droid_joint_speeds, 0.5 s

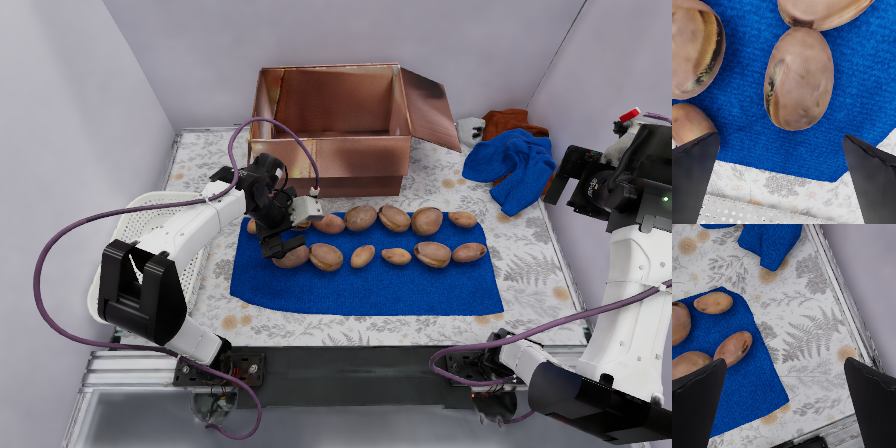R joints -23 64 83 -62 -1 0, 246 -410 308, 69 -28 -67, -39 -92 -1, 84. L joints -22 91 70 -56 15 55, 284 176 111, 12 -32 -94, -98 -21 -5, 92. Camera -126 23 852, 51 2 -86, 0 -100 -2

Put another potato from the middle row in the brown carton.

[0.00, 0.00, 0.00, 0.00, 0.00, 0.00, 0.09, 0.00, 0.00, -0.02, 0.00, 0.01, 0.03, 0.00]
